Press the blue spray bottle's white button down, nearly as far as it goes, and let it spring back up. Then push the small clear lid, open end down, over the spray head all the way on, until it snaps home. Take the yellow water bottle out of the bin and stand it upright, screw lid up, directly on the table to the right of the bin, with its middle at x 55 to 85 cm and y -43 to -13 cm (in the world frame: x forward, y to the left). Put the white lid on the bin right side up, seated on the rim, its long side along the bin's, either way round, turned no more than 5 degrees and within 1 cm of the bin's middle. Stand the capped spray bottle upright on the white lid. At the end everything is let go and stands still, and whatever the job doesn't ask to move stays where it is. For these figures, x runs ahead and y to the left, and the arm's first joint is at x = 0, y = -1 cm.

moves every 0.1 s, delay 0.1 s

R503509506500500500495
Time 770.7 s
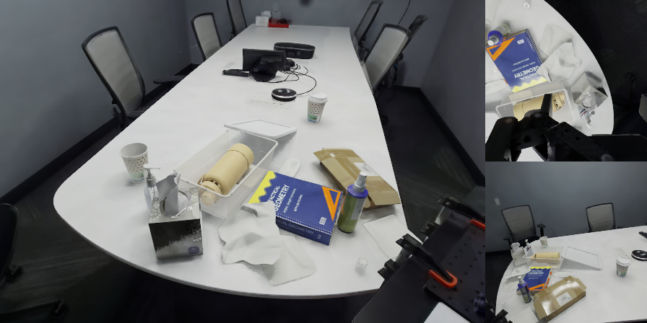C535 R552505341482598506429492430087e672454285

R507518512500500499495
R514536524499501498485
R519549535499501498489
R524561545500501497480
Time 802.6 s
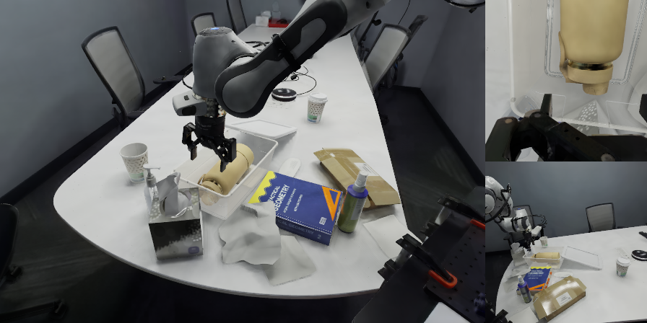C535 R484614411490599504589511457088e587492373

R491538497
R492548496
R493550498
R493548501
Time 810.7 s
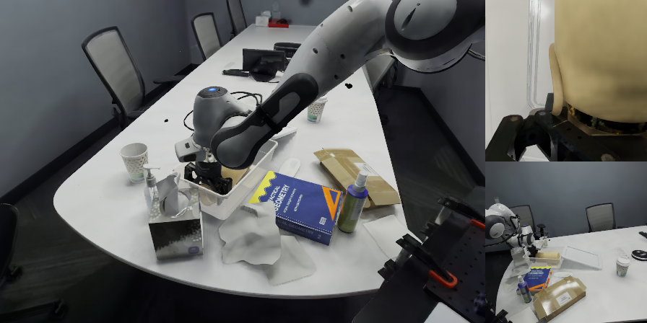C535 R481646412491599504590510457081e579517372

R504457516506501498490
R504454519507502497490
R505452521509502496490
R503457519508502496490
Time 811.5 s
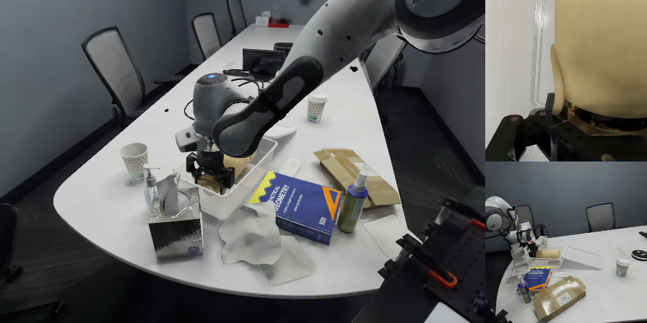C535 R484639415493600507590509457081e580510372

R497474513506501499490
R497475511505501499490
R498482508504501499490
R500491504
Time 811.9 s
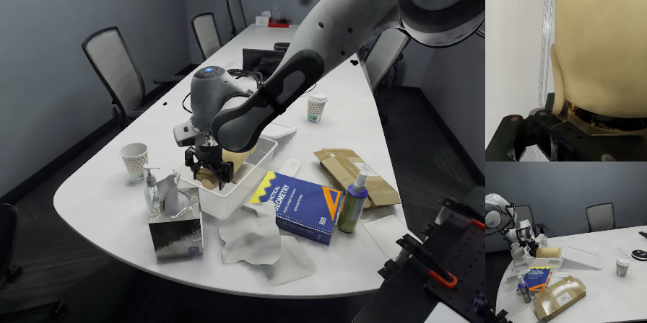C535 R483633417494599511590510457081e580507371

hold
R502505499
R501506499
R499504500
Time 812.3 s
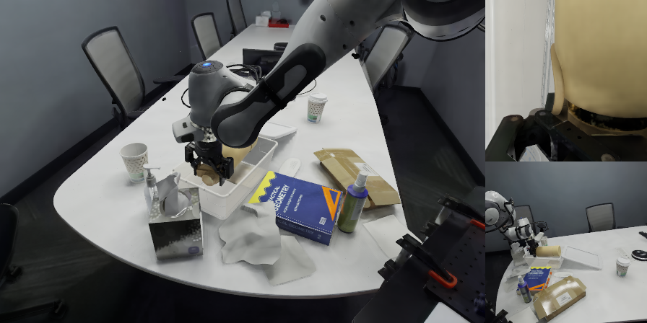C535 R484631418496599513589510456081e580505371

R496502501
R496501501
R496501501
R496501501
R496501501
R496502501
R497502501
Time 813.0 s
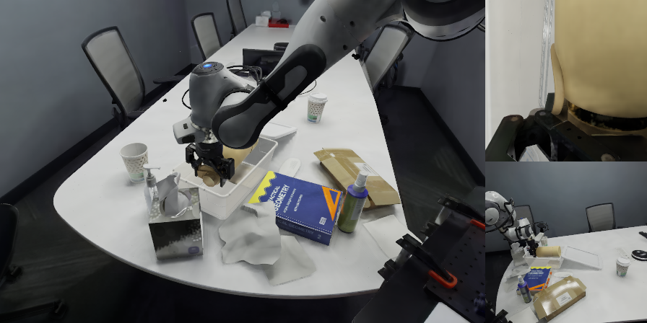C535 R484632418496599513589510456081e580505371

R497502501
R498502501
R498501501
hold
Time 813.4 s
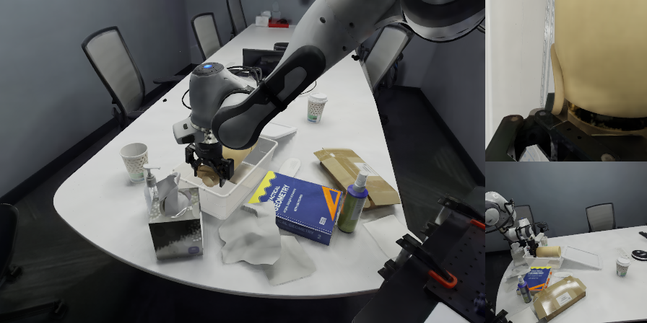C535 R483632418495599513589510456081e580506371

hold
hold
hold
hold
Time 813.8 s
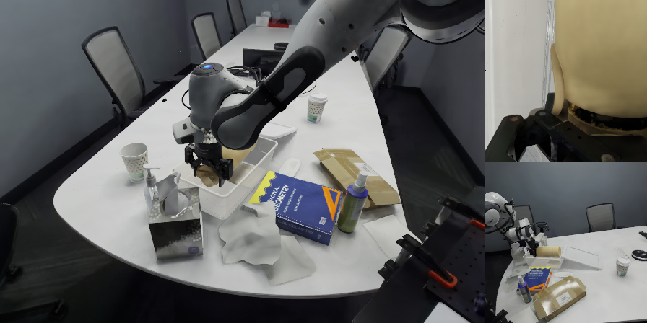C535 R483632418495599513589511456081e579506371

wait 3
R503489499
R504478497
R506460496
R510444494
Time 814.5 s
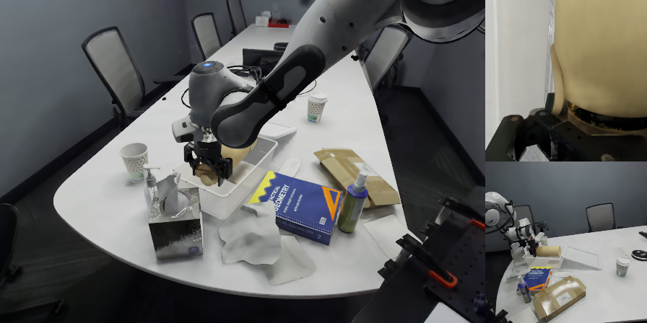C535 R482630418493599512589512456081e580505371

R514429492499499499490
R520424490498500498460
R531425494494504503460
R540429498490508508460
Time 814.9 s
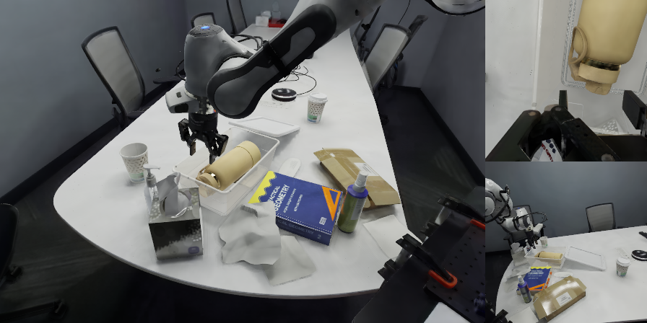C535 R479609420490598515589516456055e585493371

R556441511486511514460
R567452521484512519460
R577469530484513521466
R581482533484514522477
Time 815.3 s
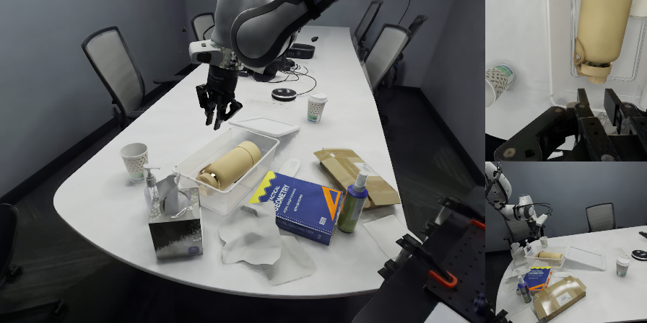C535 R489588429475597505580524445018e601478374

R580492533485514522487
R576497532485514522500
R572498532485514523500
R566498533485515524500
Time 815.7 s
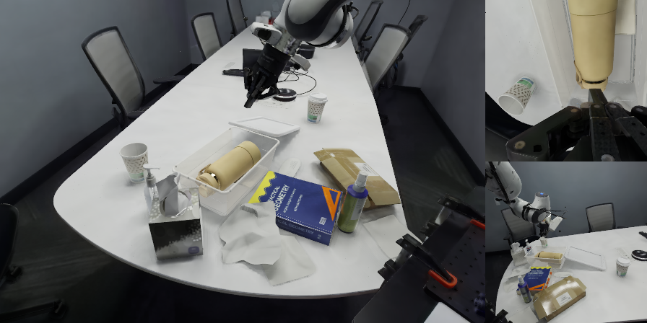C535 R514582445454589498565531431000e626474382

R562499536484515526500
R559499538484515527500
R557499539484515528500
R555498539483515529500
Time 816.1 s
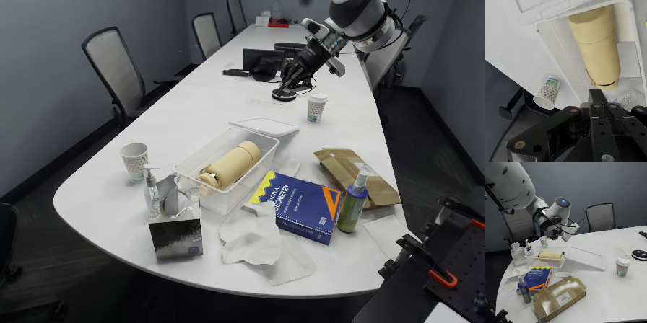C535 R536579460435576496545535418000e650480386

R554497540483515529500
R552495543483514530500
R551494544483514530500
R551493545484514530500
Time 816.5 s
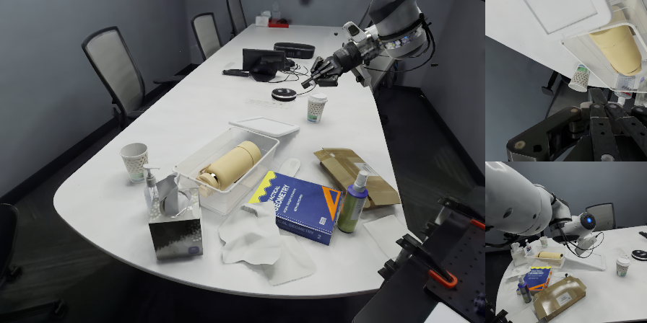C535 R558577475418557500522531407000e671493386

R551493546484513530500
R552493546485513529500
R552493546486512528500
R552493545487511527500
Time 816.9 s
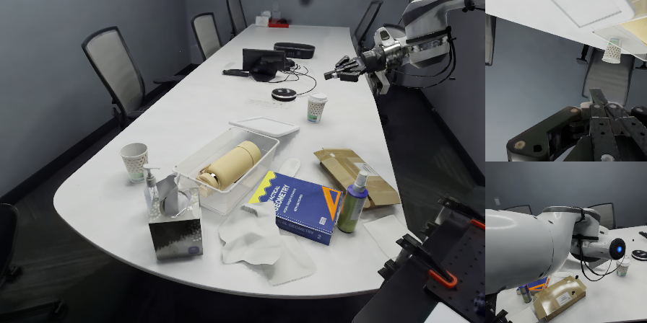C535 R578574490407535507500521402000e682507384

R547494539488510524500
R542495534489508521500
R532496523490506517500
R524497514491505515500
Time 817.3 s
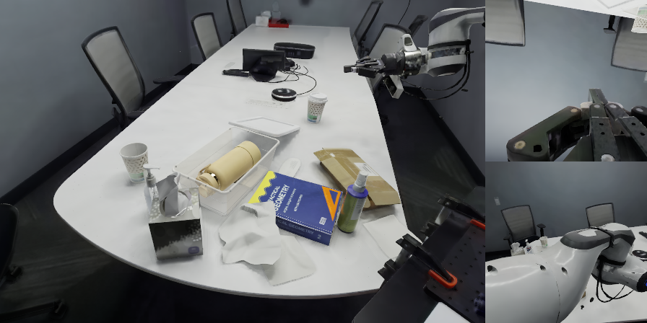C535 R597572503403517516486511402000e686518383

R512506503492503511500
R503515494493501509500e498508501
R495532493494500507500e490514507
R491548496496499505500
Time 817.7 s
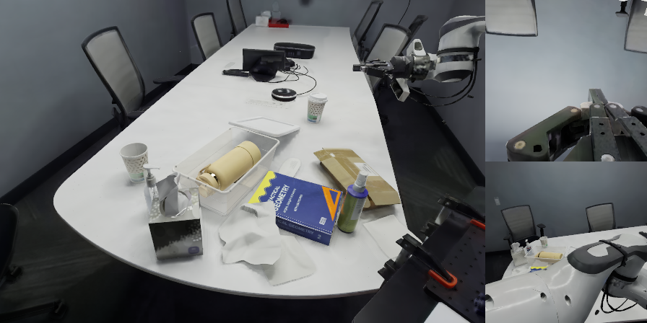C535 R605572506402509520480505402000e687523383

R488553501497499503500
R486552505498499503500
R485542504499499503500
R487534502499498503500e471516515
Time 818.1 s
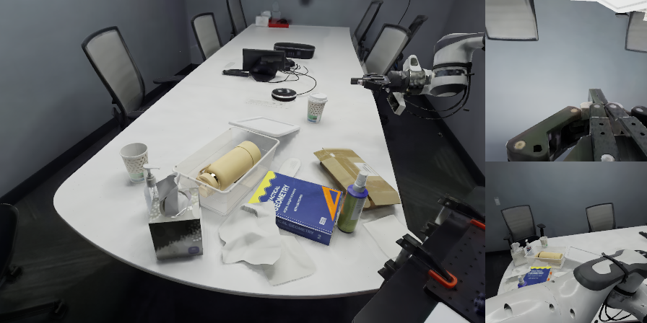C535 R605585506402508520480503402000e684529385

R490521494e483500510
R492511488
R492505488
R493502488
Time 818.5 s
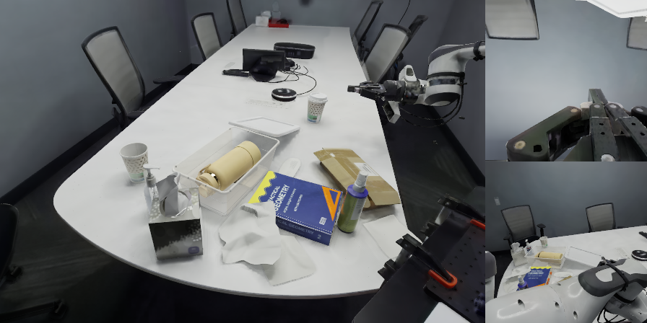C535 R605591506402505521479502402000e680533386

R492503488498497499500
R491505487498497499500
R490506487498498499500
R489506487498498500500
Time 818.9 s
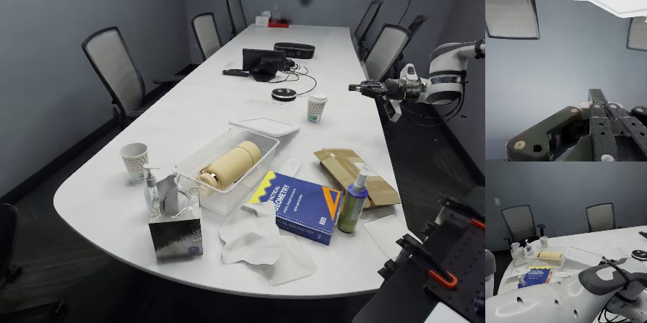C535 R605590506402505521479503402000e680531387

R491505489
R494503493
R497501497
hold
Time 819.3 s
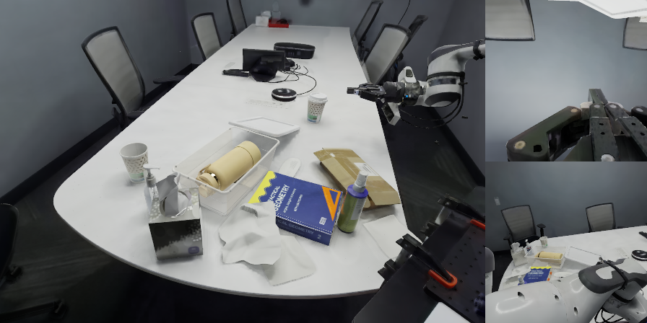C535 R603592503402505519481501402000e680530386

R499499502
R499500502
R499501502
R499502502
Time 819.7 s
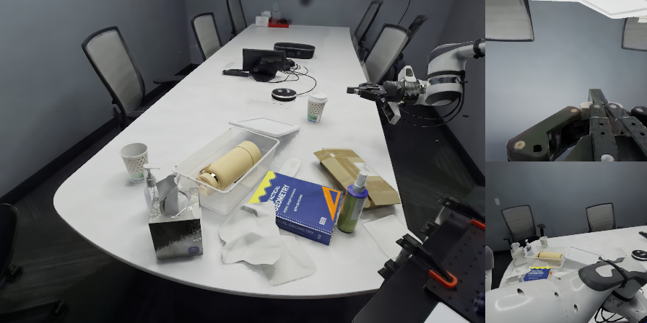C535 R603591503402506518482501402000e680529387

R500501502
R500501502
R501501502
R501501502
R501501502
R492502496501500498514
R483503489502499496500
R466504475504496492507
R452502462506494489500
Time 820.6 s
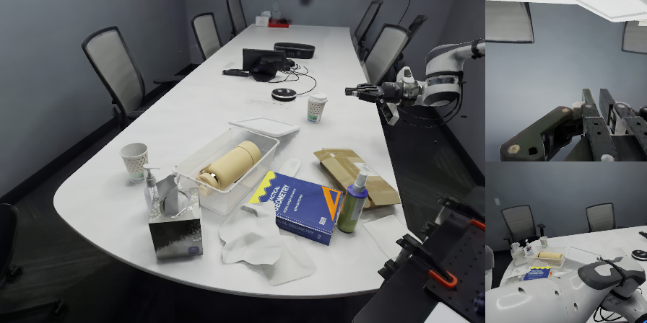C535 R601593502402507519482503402014e680528387

R441501451509492484504
R436500443511491481508e500443498
R435499438512489477513e494437499
R436500435513488475507
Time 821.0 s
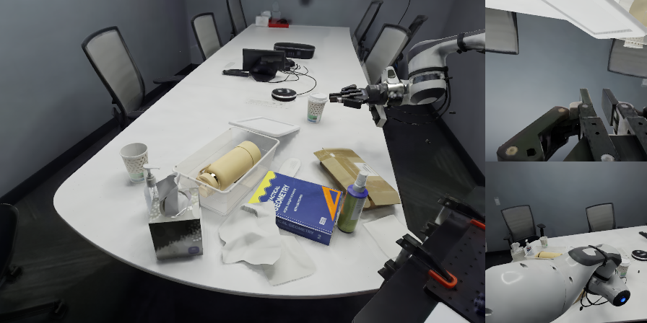C535 R583595491403519514488514402019e680520387

R437501435514487473513
R438501435515487472508
R438501436515487471514
R439501437516486470508
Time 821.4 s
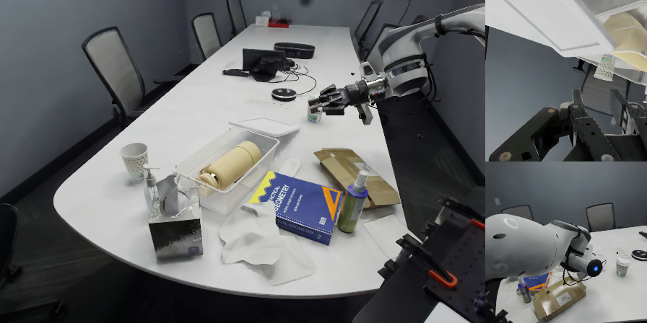C535 R562598475409540508504528404035e673505389

R440500438517485470513
R441500439517485470507
R442501441517486469513
R443501443516487469508
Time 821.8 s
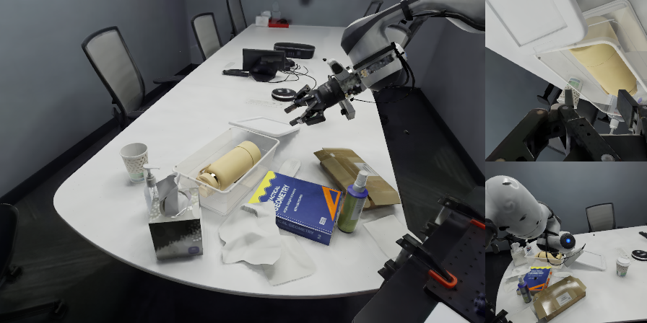C535 R541600458422562505526539412050e655491390

R442499445516488470514
R441496447516489472508
R443495450515490474513
R460493464511494482507
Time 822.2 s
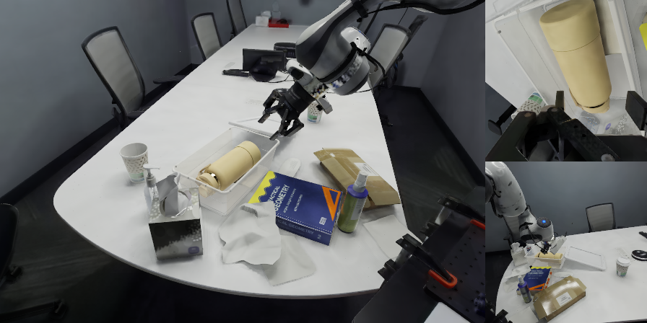C535 R522603441442581507549542424066e625478384

R463495466510494484506
R477499477507496488500
R470508472506496486508
R474509475504497489508
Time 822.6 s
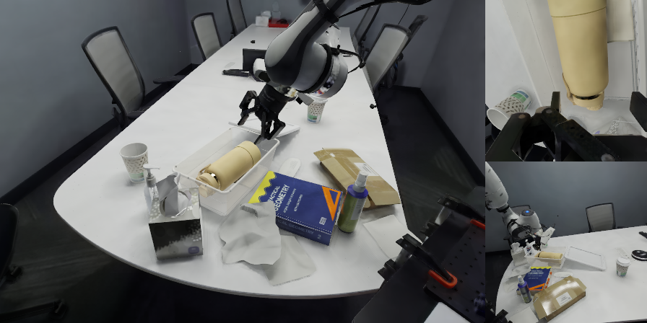C535 R510600433456588515561542433074e602471369

R460514464505495486506
R452521462505494486507e446518460
R445530462505494484507e442530459
R448540471503496488505
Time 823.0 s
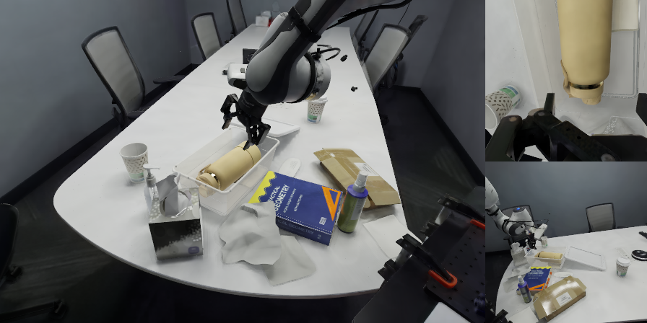C535 R499601424466592519569539439085e589471358

R456550482502498492500
R473550495500500495500
R485547502499501496500
R497534501499501497500
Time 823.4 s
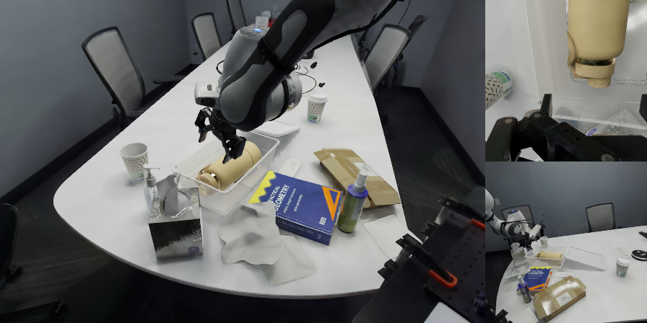C535 R486608418471593522573537443088e577479351

R502522496498501497500
R502515492498500498500
R502512491
R502513490498500498500
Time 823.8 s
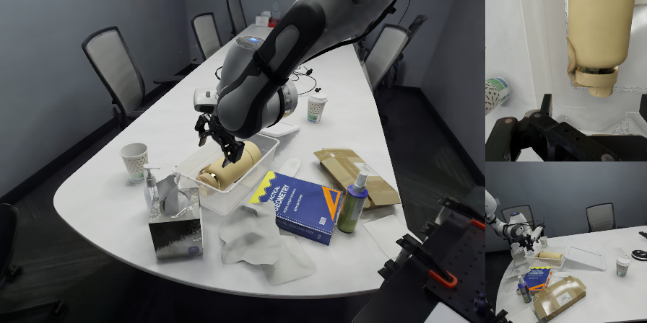C535 R486612420471593522574536443088e576483352

R502513490498500498500
R502513490498500498500
R502513490498500498500
R502513490497501498500
R502512492497501499500
R501508495
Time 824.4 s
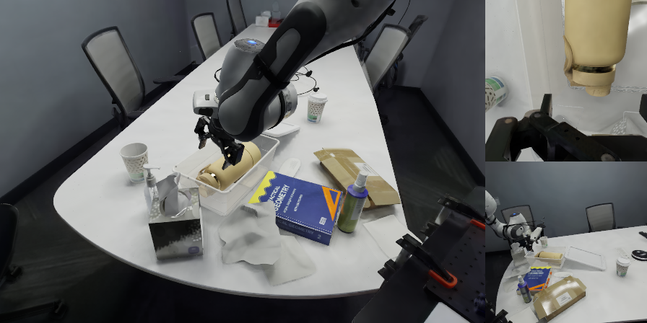C535 R486613418473594522574535442088e575483352

R501503498
hold
R500498501
R499498501
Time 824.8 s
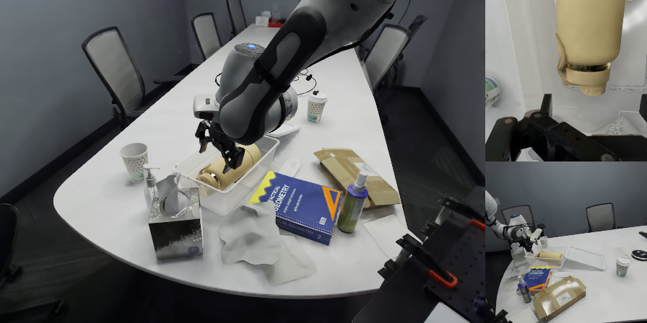C535 R487615417473594521574534441088e575484352

R499498500
R498498500
R499498500
hold
hold
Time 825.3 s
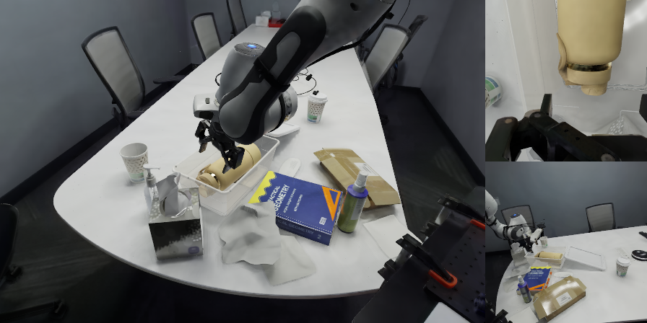C535 R486615418473594520574534441088e575484353

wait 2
R494510502500499499500
R487522504499499498500
R483536505499499497500
R479548507499499497500
R480554509
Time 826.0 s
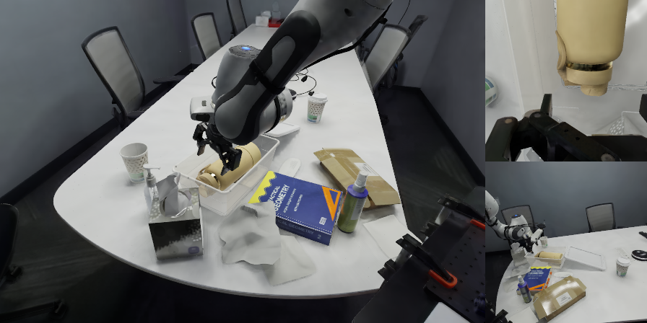C535 R485619418475595518575531442088e574488353

R480554510
R482546511
R484538511
R486531510
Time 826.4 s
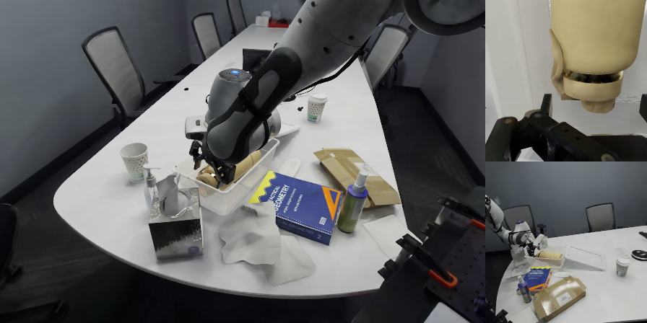C535 R481632419477596518576529442088e570500355

R487527509
R488526507
R488526506
R488523505
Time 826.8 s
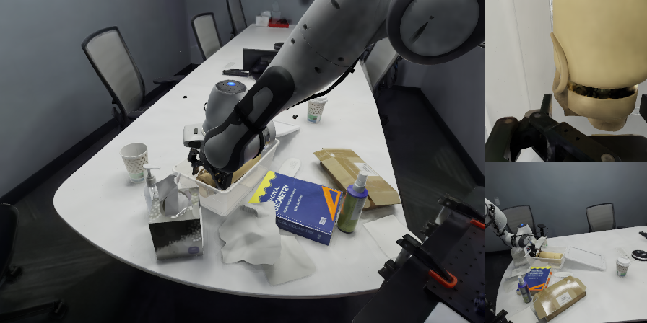C535 R479638421477596518576529442088e569508357

R489521505
R489518505
R490516505
R494510502
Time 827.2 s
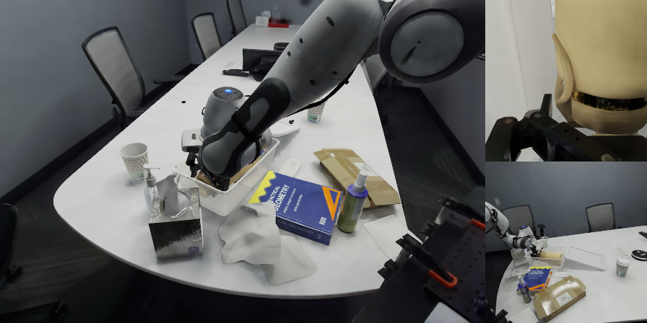C535 R478643422477596518576530442088e568513357

R499505499
R499503498
R499503498
R499503498
R499503498
R499503498
R499503498
R500503499
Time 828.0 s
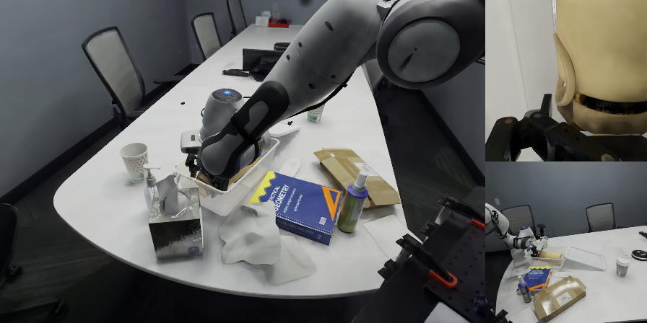C535 R477643422476596518576530442088e568515357

R500503500
R500502500
hold
hold
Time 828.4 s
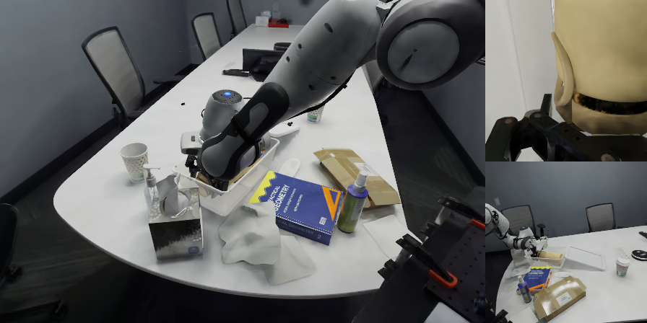C535 R477644422476595518575530442088e568515357

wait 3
R503499503
R505499507
R505499507
R505499506
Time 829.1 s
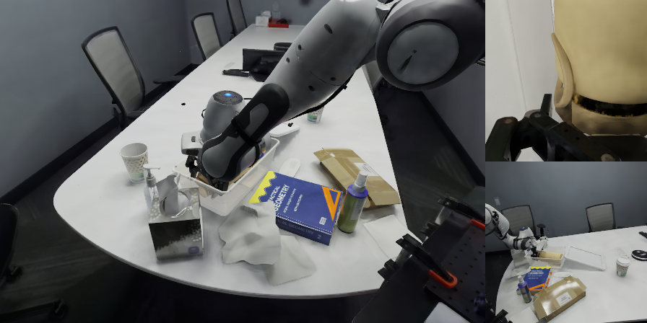C535 R477644423476595519575531442088e568515357

R499504508
R494509509
R494512508
R495513507
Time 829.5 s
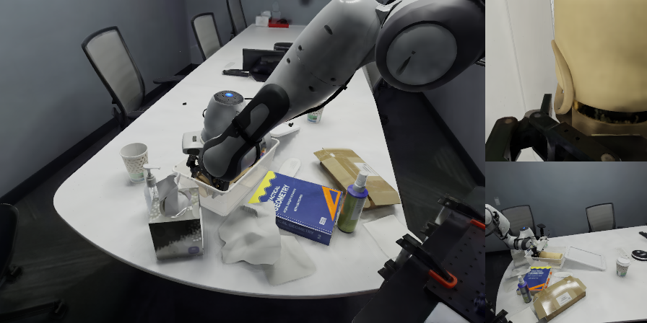C535 R477645424476595519575531441088e568516358

R500508504
R505504501
R506504500
R506504500
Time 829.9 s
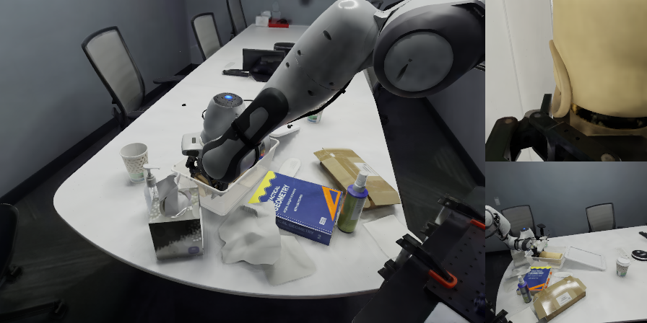C535 R477646424475595519575531442088e568518358

R506504500
R506504500
R506504500499500499460
R506504500499500499460
R506504500499500499460
R506504500499500499460
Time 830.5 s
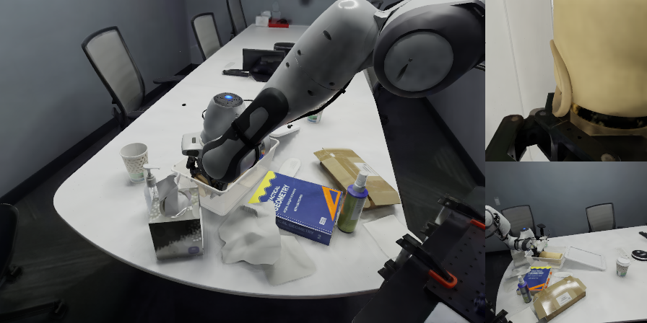C535 R477646424475595519575532442081e568518358

R506504500499500499460
R506504500499500499460
R506504500
R506504500
R506504500
R506504500
R506504500
R506504500
R506504500
R506504500
R506504500
R506504500
R506504500
R506504500
R506504500
R506504500
R506504500
R506504500
R506504500
R505501499
R504497499
R503494498
R502490498
R503484500501500498490
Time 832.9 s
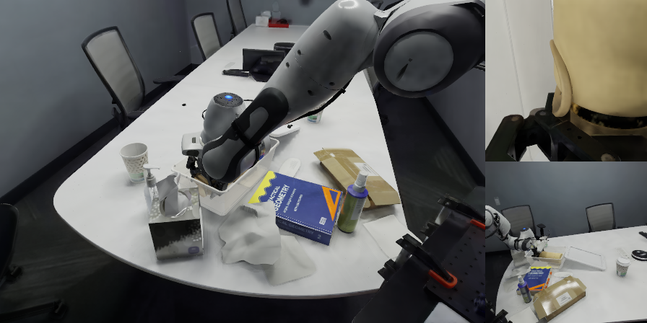C535 R477646424475595519575531442081e568517358

R504479501503501497490
R504475503505502495490
R503471505507503494490
R500472505506503495490
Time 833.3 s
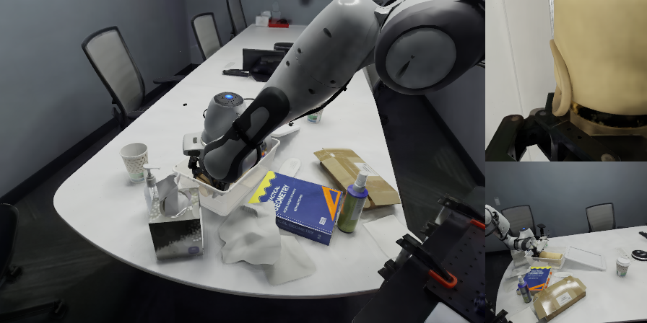C535 R479645424478595521575531441081e568516357

R497473504505502496490
R495474504503501498490
R495475504503500498490
R495476505
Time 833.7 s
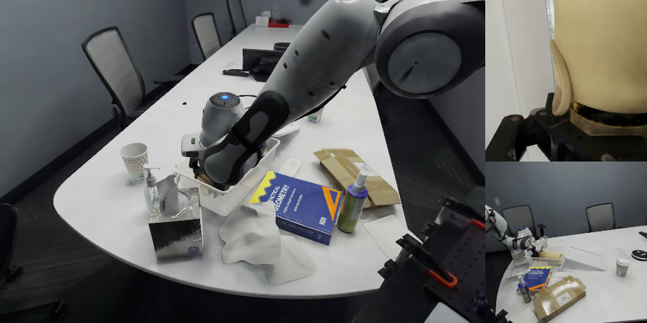C535 R480644424481595524575530441081e566515354

R494476505
R494479502
R495485500
R498493499
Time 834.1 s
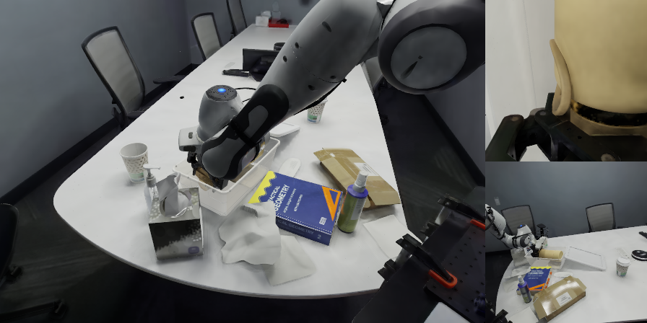C535 R478639425482595526575531442081e566512353

hold
R502505500
R501505501
R499503501
